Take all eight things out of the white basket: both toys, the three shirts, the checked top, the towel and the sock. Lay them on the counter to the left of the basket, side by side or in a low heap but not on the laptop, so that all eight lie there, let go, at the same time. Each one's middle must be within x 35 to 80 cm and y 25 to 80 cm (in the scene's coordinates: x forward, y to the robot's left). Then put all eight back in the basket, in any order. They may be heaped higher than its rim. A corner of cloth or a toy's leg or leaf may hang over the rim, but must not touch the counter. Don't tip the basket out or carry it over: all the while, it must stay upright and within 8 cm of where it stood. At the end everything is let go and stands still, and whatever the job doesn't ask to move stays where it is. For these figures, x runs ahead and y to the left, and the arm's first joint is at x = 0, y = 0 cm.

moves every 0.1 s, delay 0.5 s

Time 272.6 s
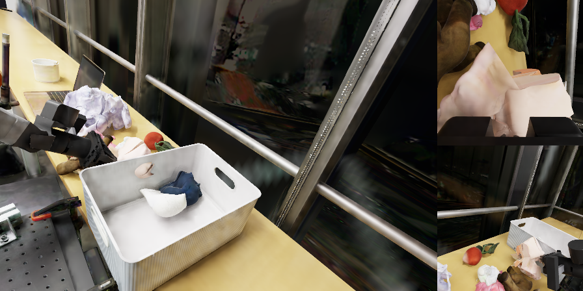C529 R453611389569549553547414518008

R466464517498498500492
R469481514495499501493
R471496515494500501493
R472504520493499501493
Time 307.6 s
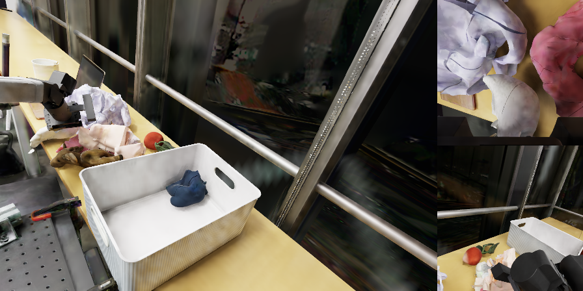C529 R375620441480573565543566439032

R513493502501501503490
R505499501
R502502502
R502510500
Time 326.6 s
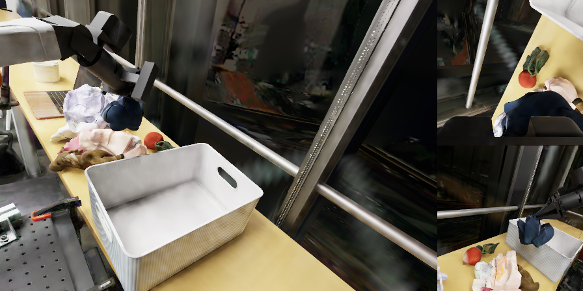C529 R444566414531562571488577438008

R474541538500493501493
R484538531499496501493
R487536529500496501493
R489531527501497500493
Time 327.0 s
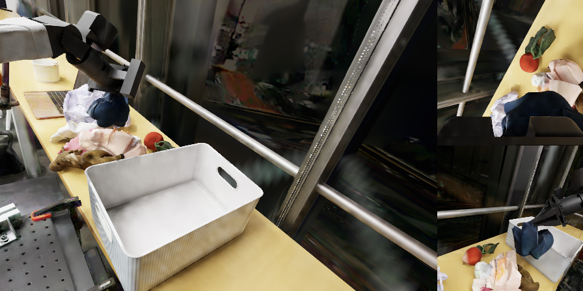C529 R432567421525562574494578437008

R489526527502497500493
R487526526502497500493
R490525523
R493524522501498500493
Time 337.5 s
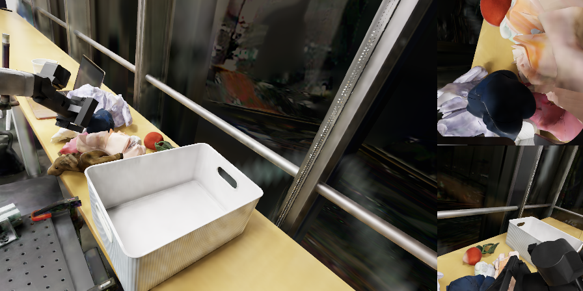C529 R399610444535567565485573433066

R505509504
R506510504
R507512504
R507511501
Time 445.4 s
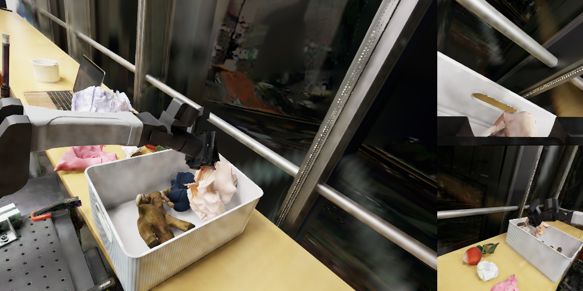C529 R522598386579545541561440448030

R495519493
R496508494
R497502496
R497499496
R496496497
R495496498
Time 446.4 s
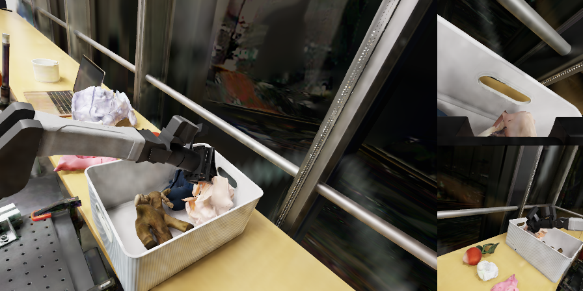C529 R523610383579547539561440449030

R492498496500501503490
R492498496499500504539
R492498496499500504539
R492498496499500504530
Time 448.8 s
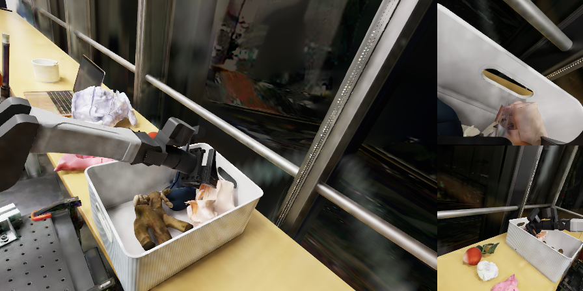C529 R519612381578549538562441449068

R454450507510503523500
R448471508507501524500
R445489508503500523500
R444502508501499522500
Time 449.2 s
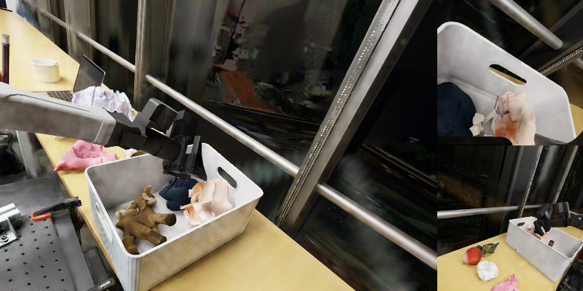C529 R507598377577550540564446445068

R460509506499499518500
R462508507500499514500
R462505510501499512500
R457505514501498512500
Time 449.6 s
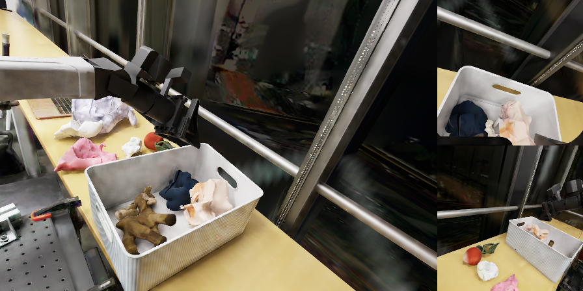C529 R497576380572553544567462436068

R465501512501498509500
R464498512502498508500
R464494512503498507500
R461492514503498507500
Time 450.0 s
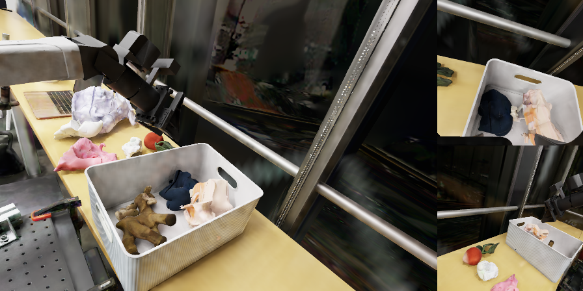C529 R484576383563563545572473436068

R468493511503498506500
R467497512502498506500
R466498512502499507500
R461499514501499508500
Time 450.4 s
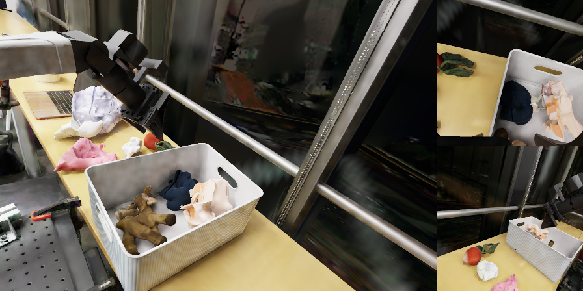C529 R472579387556569545576479438068

R469498511501499506500
R468499512501499505500
R469505512500500506500
R464507513499500507500
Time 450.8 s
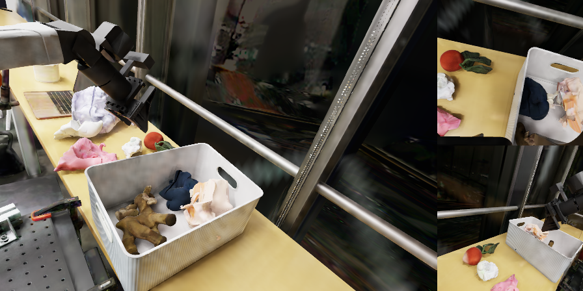C529 R461578392551571548578484440068

R472506511499500505500
R471509513499500505500
R472515513498501505500
R468520515497501506500
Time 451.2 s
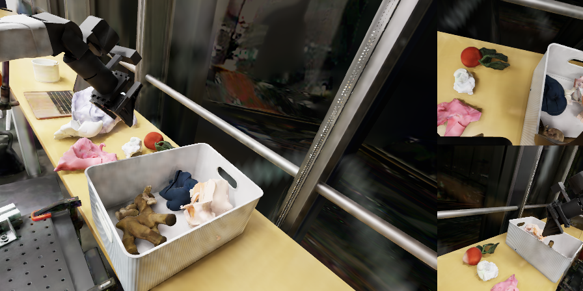C529 R448578397545574550581490442068

R475519513497501505500
R474524514496501505500
R474529515496502505500
R470533517495502505500
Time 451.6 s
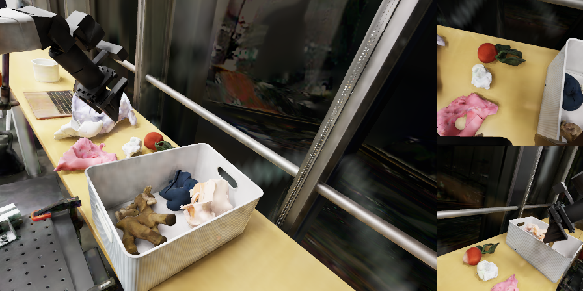C529 R438578400541575551582493443068

R476530515495501504500
R474533515495501505500
R476533514495502504500
R477531514495503504500
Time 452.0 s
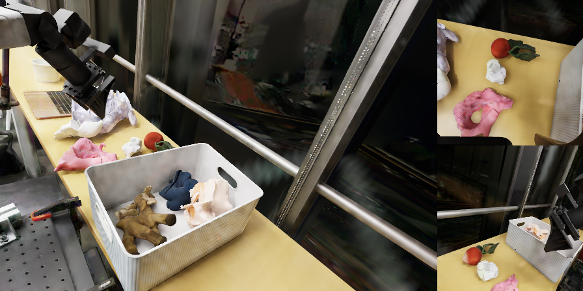C529 R428580403538577551583497444068

R478530514495502504500
R481529512495501503500
R486525509495502503500
R490521508496502502500
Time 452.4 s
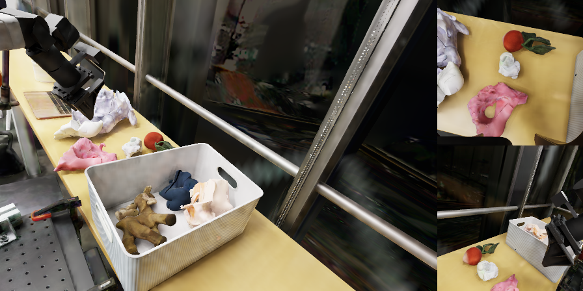C529 R417585407535579550583499444068

R493519508496502502500
R493520507496501501500
R494520506496501501500
R493521506496501501500
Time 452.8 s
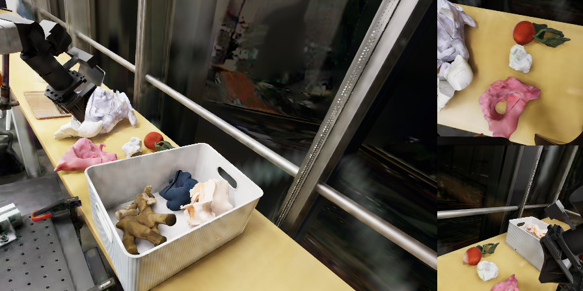C529 R410590410532581549583500445068

R493521506496501502500
R495521506496501501500
R498519505496500501500
R500517504497500501500
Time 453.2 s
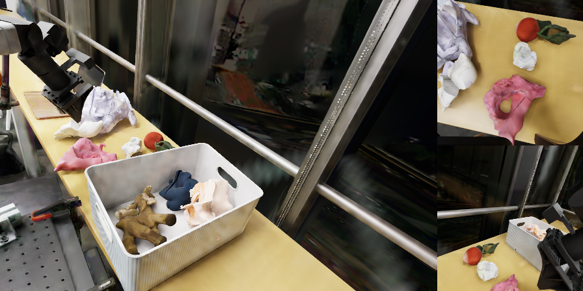C529 R407591412532582548583501444068

R501516504497500501500
R501516504497500501500
R501516504497500501500
R501514504
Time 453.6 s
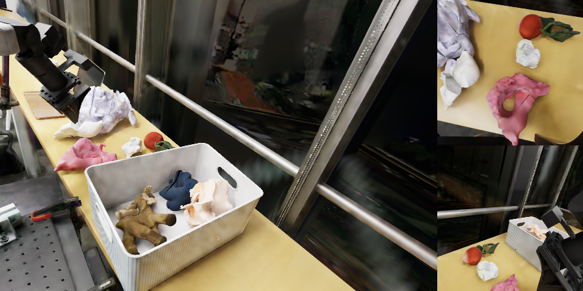C529 R405592412532582547582501443068

R500510503
R500503502
R500497501
R500495500
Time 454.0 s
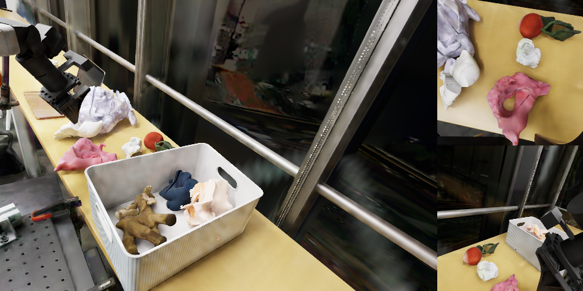C529 R405594413531583546582500443068

R500497500
hold
hold
hold
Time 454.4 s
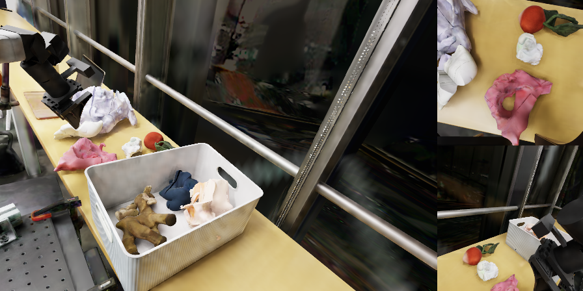C529 R405597413531584545582500443068

hold
hold
hold
hold
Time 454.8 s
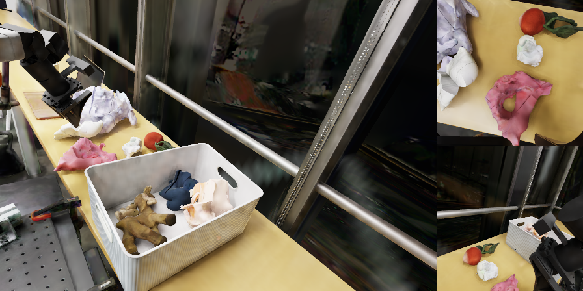C529 R405597414531584545582500443068

R498512507500501500500
R497524513501502501500
R496537520501503501500
R495547525501504501500
R495543521500503501500
R495544520500503501500
R496541520502503500500
R497532519503502500500
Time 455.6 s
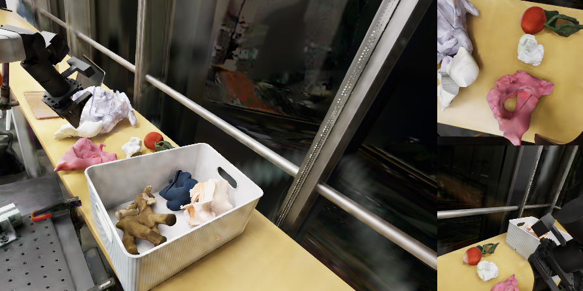C529 R405599415531584545582502442068

R499535517
R500537515501502500500
R500538513
R500531509
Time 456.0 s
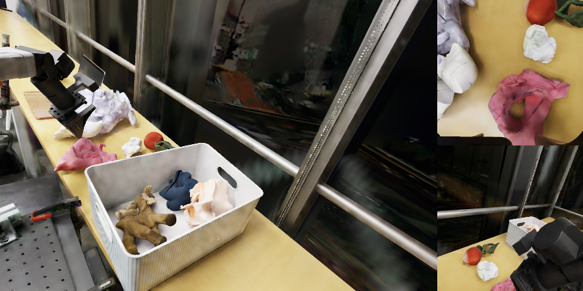C529 R404612421530585543580503440068

R501526507
R502522507
R502522506
R502524505
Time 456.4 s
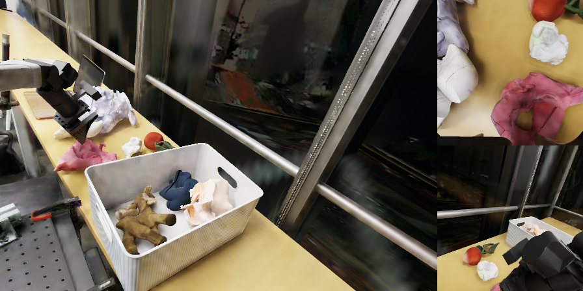C529 R403619424530584544579504439068

R503525502
R503524502498501499500
R503523502
R503522502
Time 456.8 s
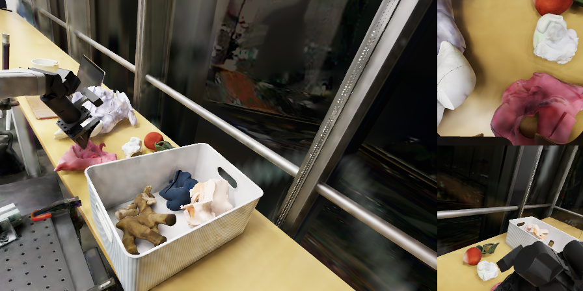C529 R404624427530584545578505438068

R503518503
R503515502
R502515501
R502515500498501499493
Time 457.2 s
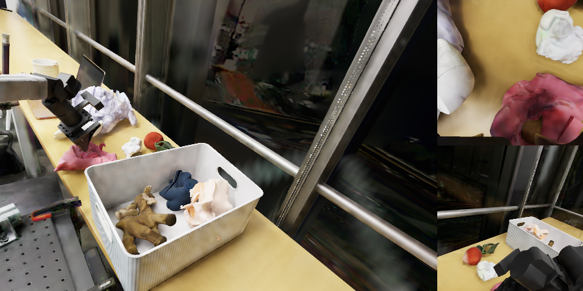C529 R404628427530584544578505438068

R502515500498501499493
R503514500498501499487
R502512498498500499487
R502509497498500499487
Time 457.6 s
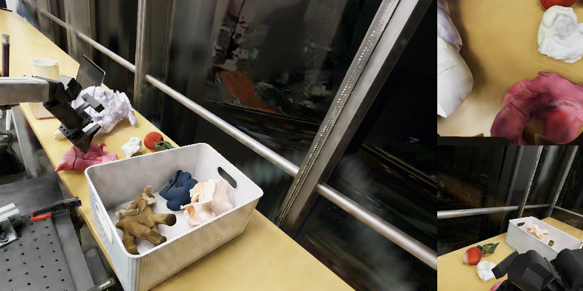C529 R404630428530584545578505438068

R502510495497500499487
R501510494496500499487
R501510493496500500487
R499511490495499501487
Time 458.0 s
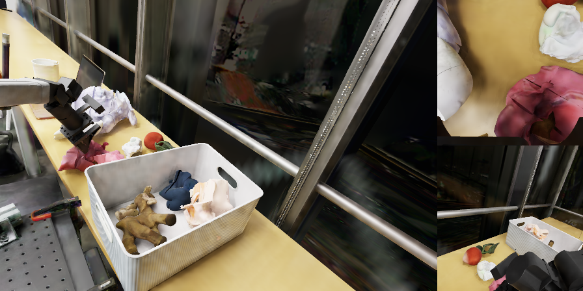C529 R404631429530584545578506438052

R498512489494499501487
R496513487493499502487
R496513488494499502487
R496512490494499502488
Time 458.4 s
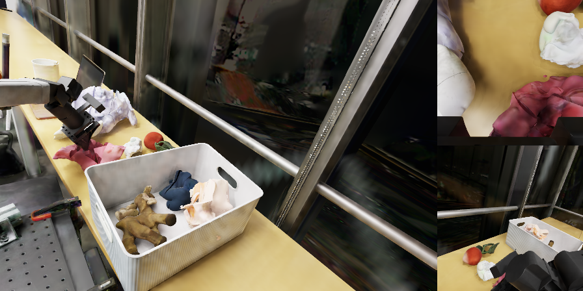C529 R404630431532582547578506437034

R496511490495499502489
R496511490495499502490
R496511490495499502493
R497510490495499502490
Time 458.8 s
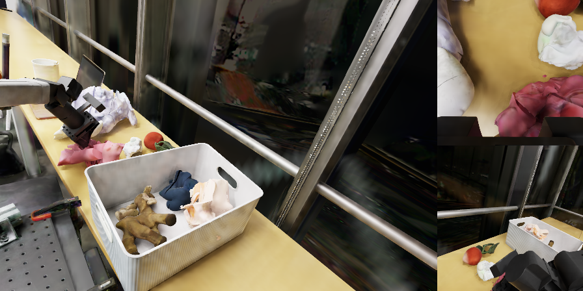C529 R405630431533582547577506437020

R497510490495499501490
R497510490495499501490
R497510490495499501490
R498510490495499501490
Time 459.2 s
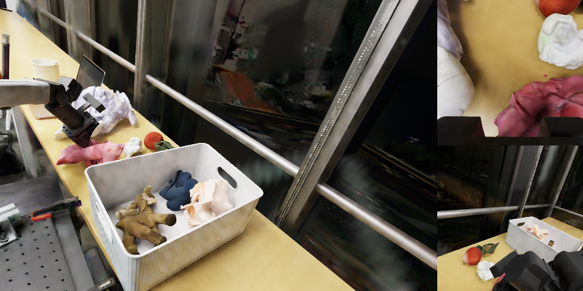C529 R405630431533582547577506437018

R498510490494499501490
R497510490495499501490
R497510490495499501490
R497510490494499502490
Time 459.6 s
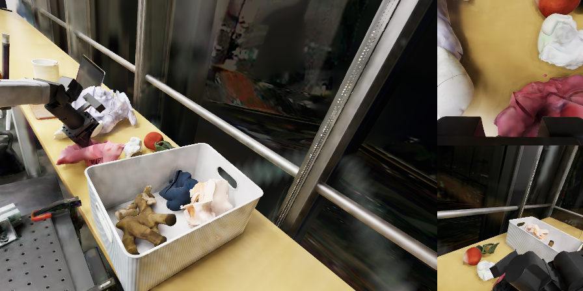C529 R405630431533582547577506437018

R498510490494499502490
R498510490494499501490
R497510490495499501490
R497509491495499501490
R498510491495499501490
R498510490495499501490
R498504490496499501490
R499499489496499500490
R499491489497499500490
R500483489498499499490
R501473489499499498490
R502464489500498498490
R502454491502498497490
R504443496506498496490
R505433501510499495490
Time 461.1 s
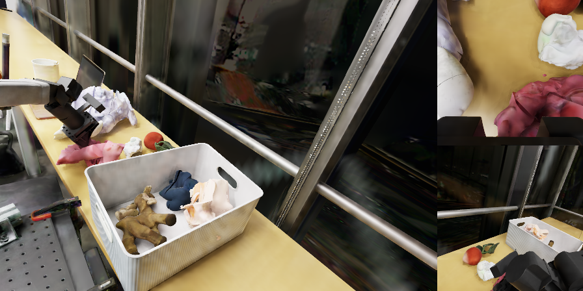C529 R405630431533582548577506437018

R506422506514499494490
R507422513517500494490
R507423520520500495490
R508427524521501495490
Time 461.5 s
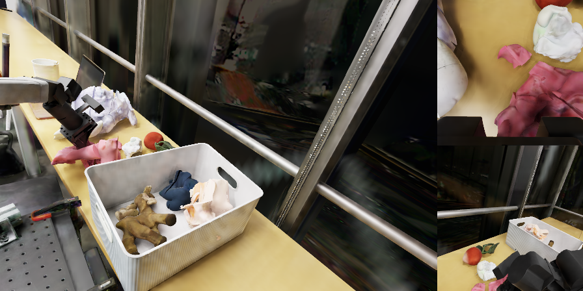C529 R405630425532585541578501438017

R508431525521501495490
R507432525521501495490
R507432526521501495490
R508423525522501494490
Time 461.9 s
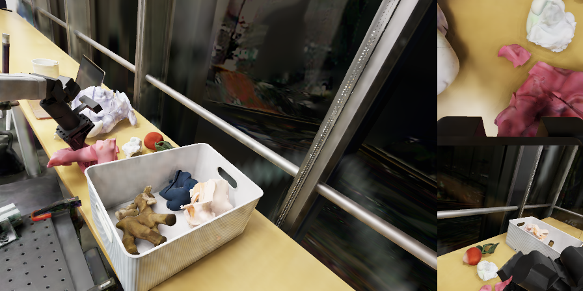C529 R404628421532587537579497439017

R508431524520501495490
R507433520519501495490
R506440516516500496490
R505444511514500496490
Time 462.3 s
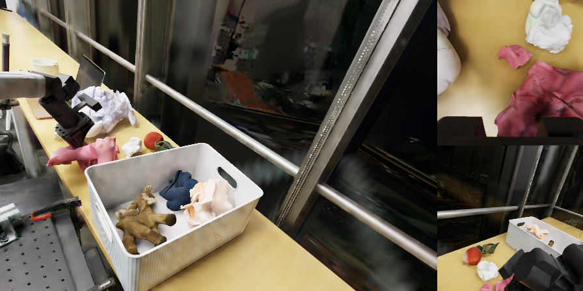C529 R405626420532587537579497439017

R504452511512500497490
R503459509510500498490
R502465508509500498490
R501471507508500499490
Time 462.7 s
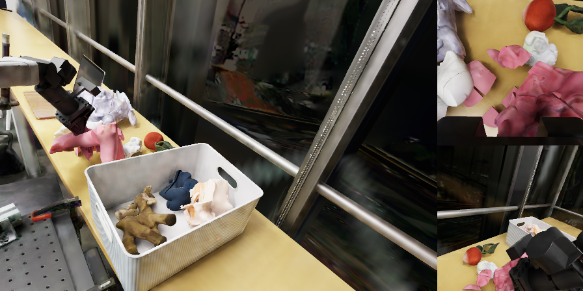C529 R406613424536581547579500439017

R501474506507500499490
R501474506507500499490
R501474506507500499490
R501477505507500499490
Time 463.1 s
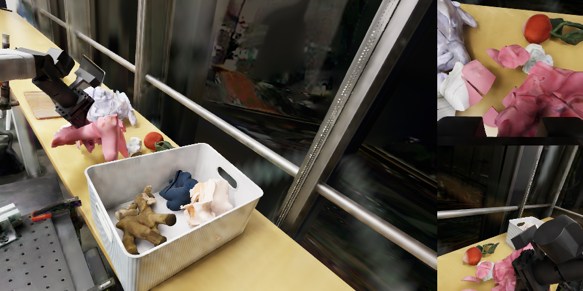C529 R407608425537578550579501439017

R501485504505501499490
R501495503
R501505503
R500510502
